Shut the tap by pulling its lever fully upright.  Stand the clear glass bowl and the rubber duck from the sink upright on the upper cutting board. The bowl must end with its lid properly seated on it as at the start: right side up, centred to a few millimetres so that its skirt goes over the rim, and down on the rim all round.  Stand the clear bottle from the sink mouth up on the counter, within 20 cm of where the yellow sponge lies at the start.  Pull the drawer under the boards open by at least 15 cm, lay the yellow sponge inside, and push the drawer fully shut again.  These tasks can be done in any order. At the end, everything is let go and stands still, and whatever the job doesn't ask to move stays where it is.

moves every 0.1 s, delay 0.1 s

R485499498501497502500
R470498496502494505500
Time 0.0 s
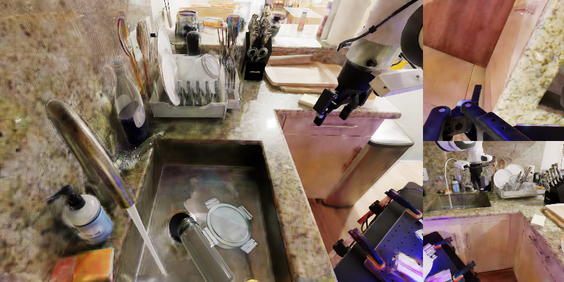C543 R581587363494600503407496464088e660475280

R463498495502493506500
R455497494502491507500
R450497495502491507500
R446496496502490508500
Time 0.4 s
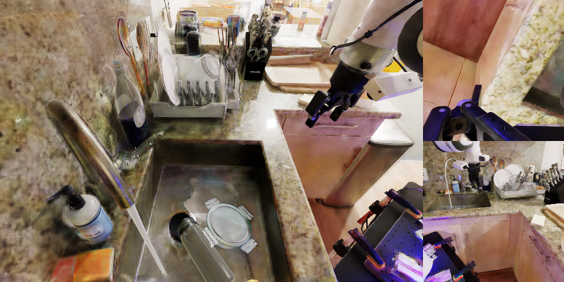C543 R571586360489599505410492458088e659475282

R456497498501492507500
R455497498501491507500
R453497499502491507500
R447496497503490508500
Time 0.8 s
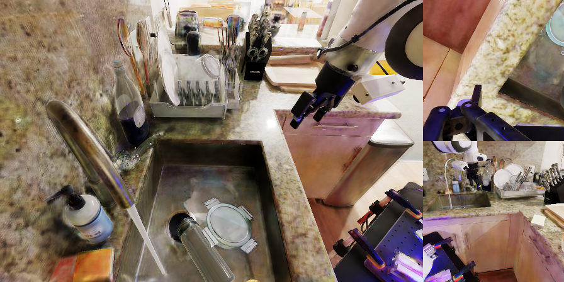C543 R561586359483598506413488451088e656475285

R456497498502492507500
R454497497502492507500
R452496498502491507500
R447495497503490508500
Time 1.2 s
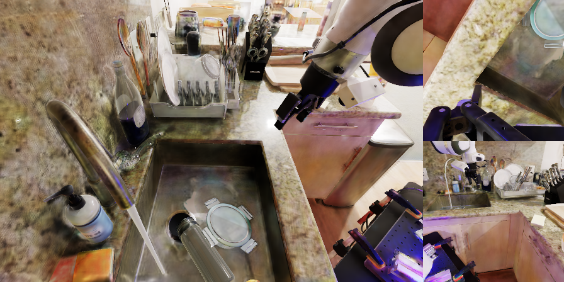C543 R549585358477597508418485444088e652475288

R456496498502492506500
R454497498503492507488
R451497498503491507488
R446496497504490508490
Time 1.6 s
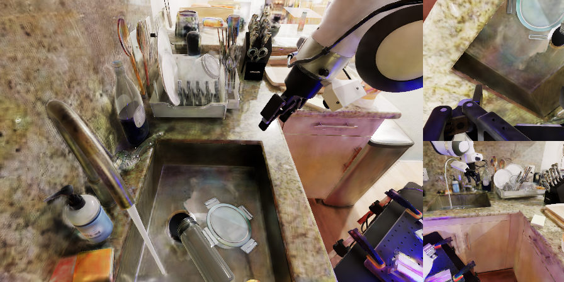C543 R538584356471595509424483437082e647476292

R455497498503492506500
R454497498503492507500
R452497499504491507500
R446496499505490508500
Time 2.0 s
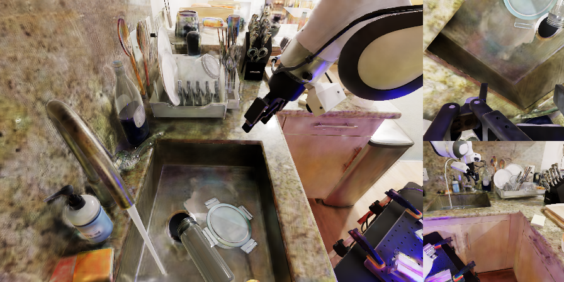C543 R524584355463592511431481430076e641477296

R455497499504492506500
R453497499504492506488
R451497500505491506488
R446495500507490507491
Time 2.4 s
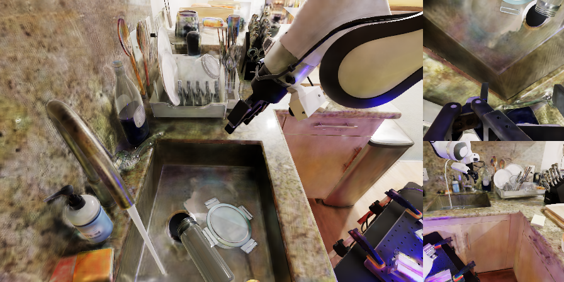C543 R514583353458590511436479426070e636479299

R455497501506492506500
R454498500506492506500
R451497500506492506500
R446496500507491507500
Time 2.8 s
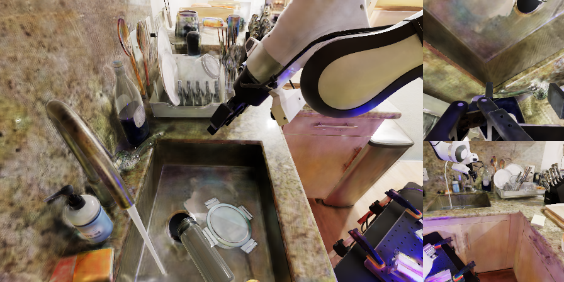C543 R502583352452587512443480420065e630481303

R454496500506492506500
R453498500506492506487
R450498501507492506487
R445497500508491507490
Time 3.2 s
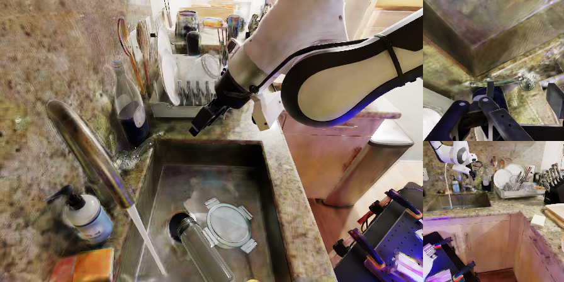C543 R489582351446583513451482415053e623485307

R454497501507493506500
R453498502507493506500
R450498503508493507500
R445497502509493507500
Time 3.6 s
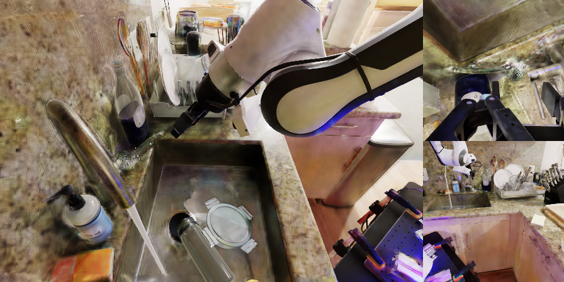C543 R479582349442580514457484411052e617489309

R454498503507494506500
R452499502507494506488
R449498502508494507488
R444497502510493508490
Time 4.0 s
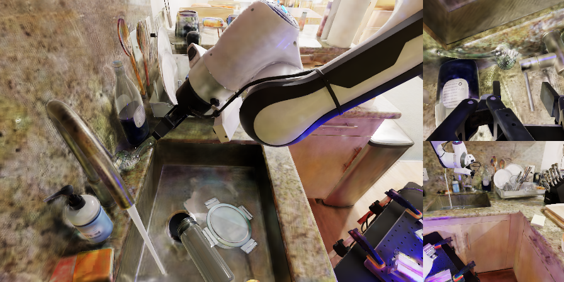C543 R465582348436576515464488407041e609496311

R453498502508494506500
R451499502508494506500
R449499503509494507500
R444498503511493508500
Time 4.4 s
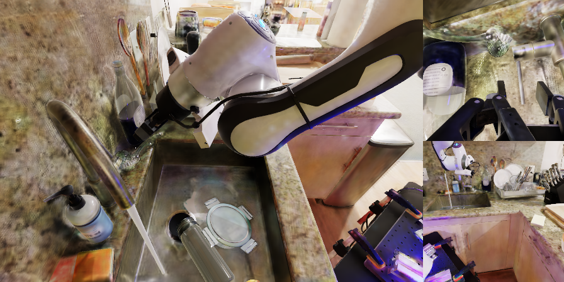C543 R454583347432571515470492405041e601503311

R453499503509494507500
R451504504508495505500
R451507506507496505500
R450508508506497504500
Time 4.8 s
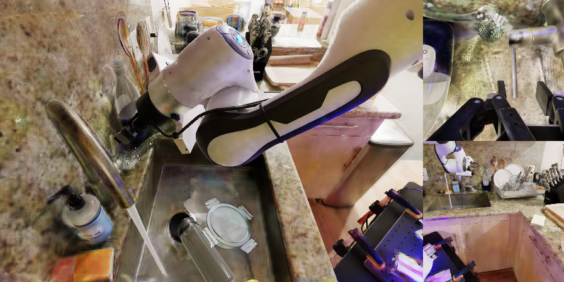C543 R444584346428568516474495404041e595511311

R454509507506497503500
R460510508505498502500
R466509509504499501500
R472508509504499501500
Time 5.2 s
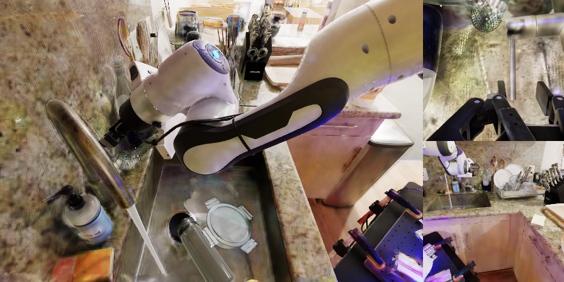C543 R434588347426566516476497403041e588522312

R476506509504499501500
R480504508504499501500
R482503507503499500500
R484503506503499500500
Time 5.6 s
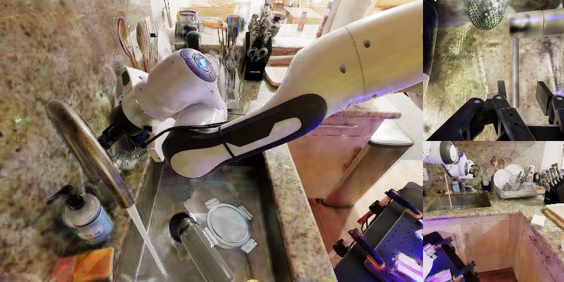C543 R428591348426565517476498403041e585531312

R485502505
R485502505
R488501504
R490500503
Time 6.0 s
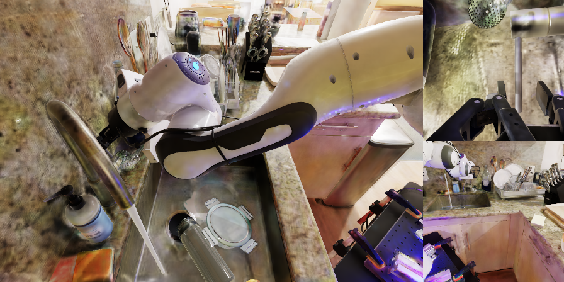C543 R426592349426565517476498403041e583535312

R493498503
R494497502
R495497502
R496497502
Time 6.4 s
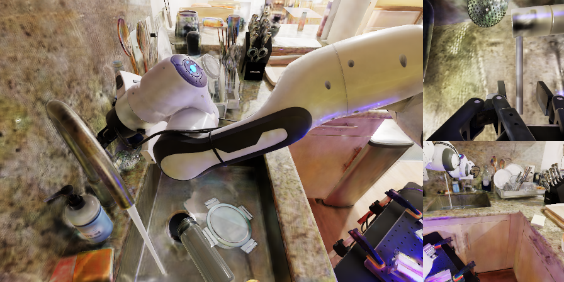C543 R425593349426565517476499403041e583538312

R497498502
R498499501
hold
hold
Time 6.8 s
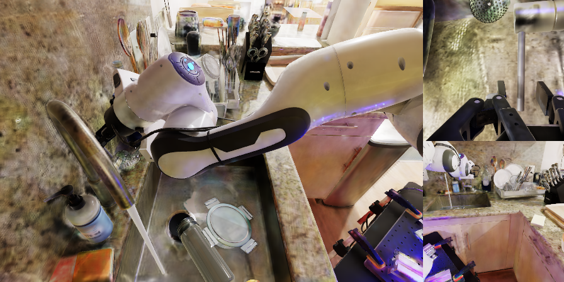C543 R424592350426565518477500403041e582539312

hold
hold
hold
hold
R501499500500500500460
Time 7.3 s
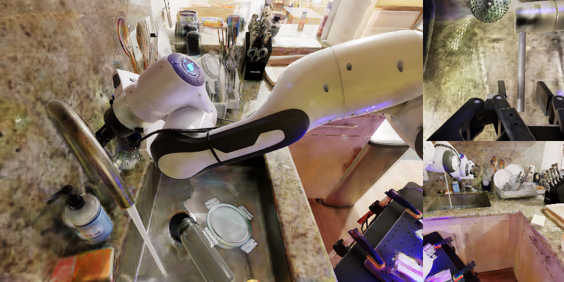C543 R424592350426564518477500403041e582540312

R501499500500500500460
R501499500500500500463
R501499500500500500472
R501499500500500500482
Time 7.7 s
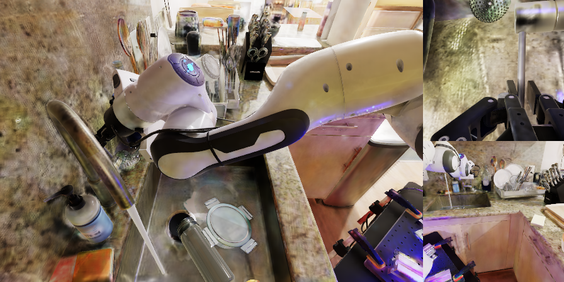C543 R424592350426564518477500403014e582540312

R501499500500500500491
R501499500500500500492
R501499500500500500492
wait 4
R505497499500500506492
R509495497501500512492
R514494497501500517492
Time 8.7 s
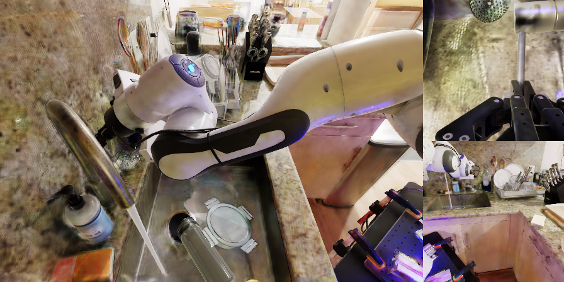C543 R424592349423561518478500403009e582539312

R517494497501501518492
R518494497500501515492
R516495497499501512492
R516496497499501510492
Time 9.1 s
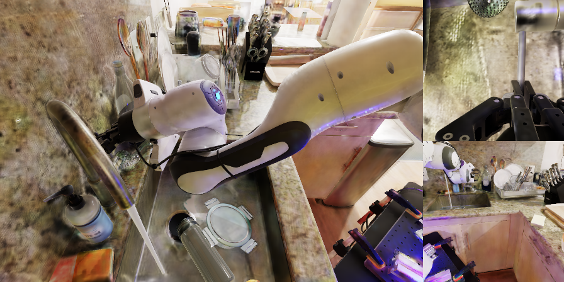C543 R426591349414548518478498402009e583536313

R516496497499501510492
R516497497499501511492
R513497497499501509492
R510497497499501505492
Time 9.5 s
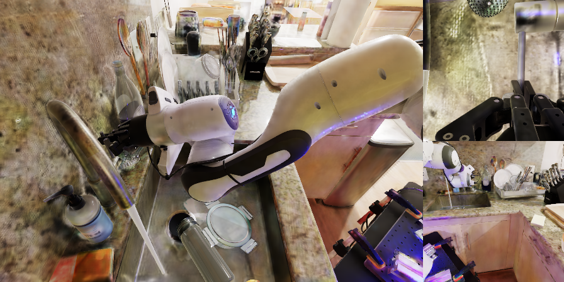C543 R429591349409538519479497402009e584536313

R506498498
R505498498
R505498498
R505498498
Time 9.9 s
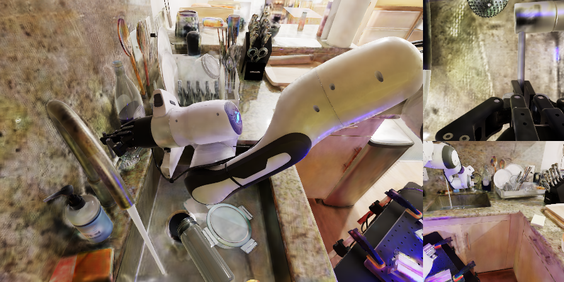C543 R430591349408535518479496402009e584536313

R504498498
R504498498
R503498498
R503498498
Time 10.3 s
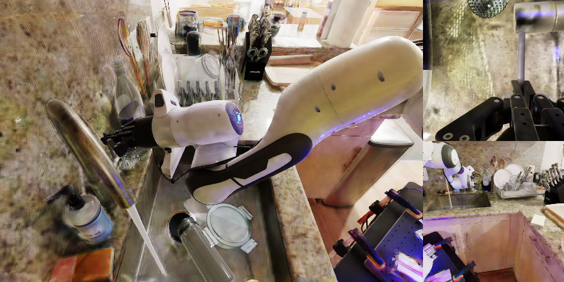C543 R431591349408535519479496402009e584535313

R502498498
R501498498
R500498498
R500498498
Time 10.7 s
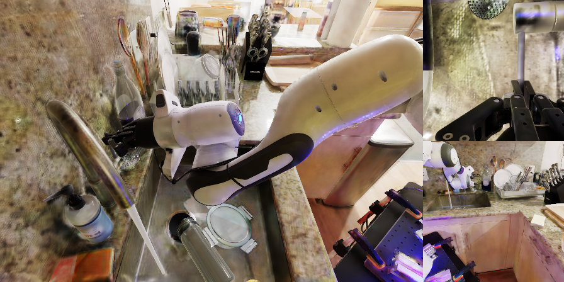C543 R431591349408535519478495403009e584534313

R499498499
R499498499
R499498499
R499498499
R499498499
R499498499
R499498499500500501532
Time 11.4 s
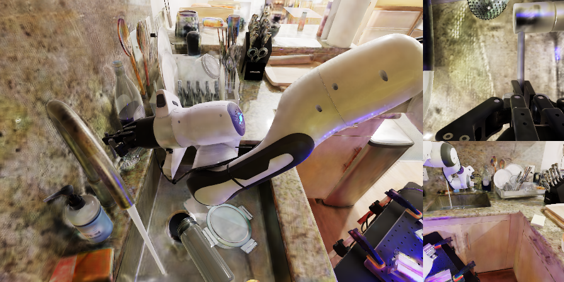C543 R432591349408535519478495403009e584534312

R499498499500500501532
R499498499500500501531
R500505503500501498521
R501508507500501498512
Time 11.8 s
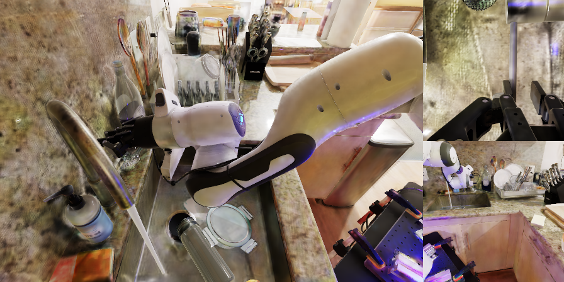C543 R431588346407533518479495402033e584533312

R502509508
R501508507
R500506506
R499504504
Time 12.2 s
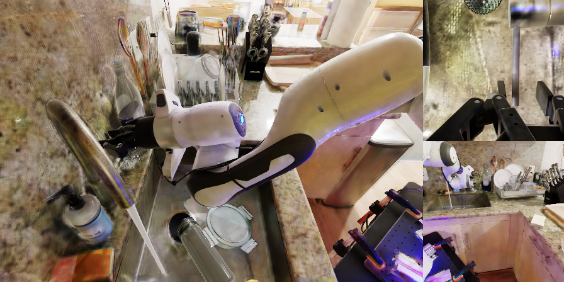C543 R432589348408534519478495403041e584533312

R498502502
R498501501
R498500500
R498500500
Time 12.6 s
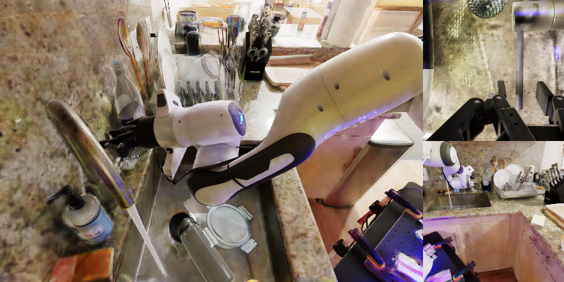C543 R432590348408535519478495403041e584533312

R508493499
R518486498
R511495497495501499500
R502506496491503496500
R510515489484506493500
R520520481480508491500
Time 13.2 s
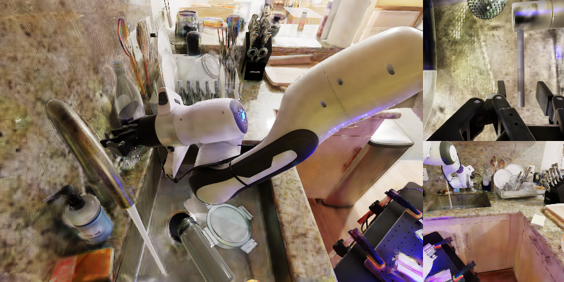C543 R433591349409537520475491403041e585531312

R531519475477509490500
R540518471476510488500
R545516471476511487500
R549515471476512487500
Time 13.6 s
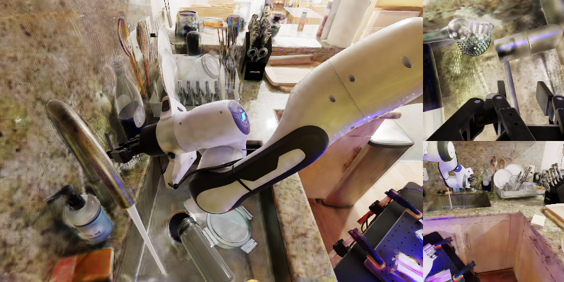C543 R438598344414548519465473410041e586526310

R552514471477513487500
R553515471477513486500
R554515472478514486500
R554514474479515486500
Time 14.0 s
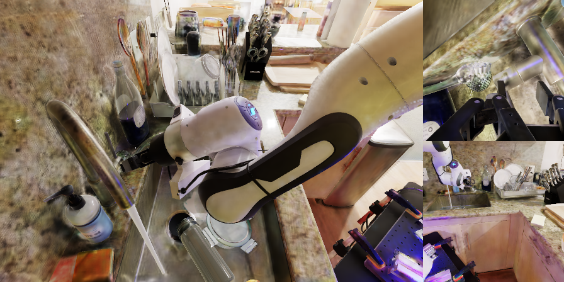C543 R449604336424563515449456426041e590515305

R554513475480516487500
R554512476481517487500
R553512477481518487500
R553511477482519486500
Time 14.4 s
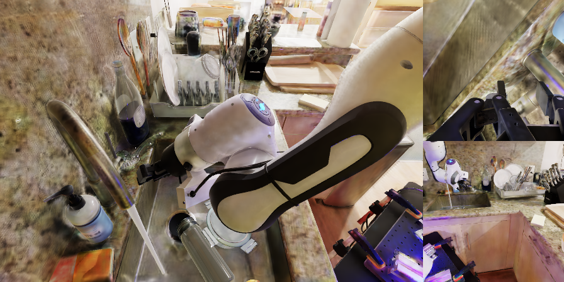C543 R461610328435575512433450445041e594507299

R552511478483520486520
R551510478484521487520
R551510478484521487518
R551511478485522487509
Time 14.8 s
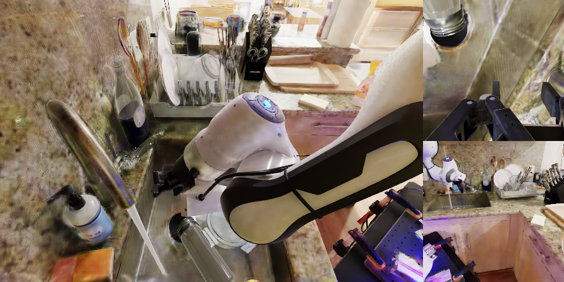C543 R471614323446584510419453465056e598502292

R550511478486522487500
R549511479486523487500
R548511478487523487500
R548511478488523487500
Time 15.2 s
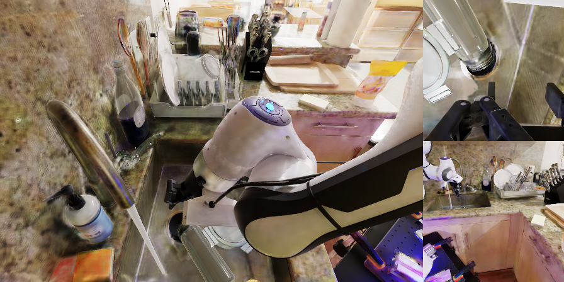C543 R485620315462592507408462493061e601498285

R547511478489524487500
R547511477490524487500
R546512477491524486500
R545512477492524486500
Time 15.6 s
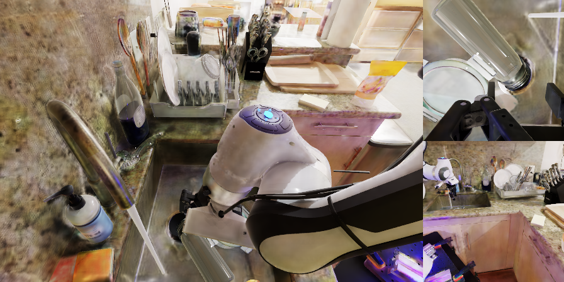C543 R496626308477597504405476518061e603497280

R544512477493525486500
R543511478494525486500
R543512477495525486500
R542512477496525486500
